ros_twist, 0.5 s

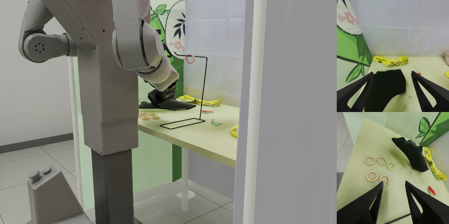R 267 54 80, 33 76 -57, 90 -7 43, 51. L 442 242 273, 92 -2 -39, 0 -100 4, 89. Camera -518 -1061 338, 59 78 -22, 80 -60 -1

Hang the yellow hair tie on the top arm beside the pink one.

right_twist: {linear: {x: 0.028, y: 0.110, z: -0.064}, angular: {x: -0.20, y: 0.72, z: 0.23}}
right_gripper: {position: 0.050}
left_twist: {linear: {x: 0.000, y: 0.000, z: 0.000}, angular: {x: 0.00, y: 0.00, z: 0.00}}
left_gripper: {position: 0.089}
